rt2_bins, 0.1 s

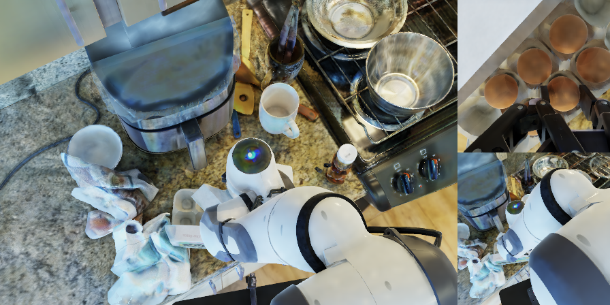R 375 80 21, 1 0 -100, 85 52 1, 36. Camera 78 173 1284, 32 -6 -95, -18 -98 0

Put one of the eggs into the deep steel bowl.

0 128 128 135 128 128 128 173
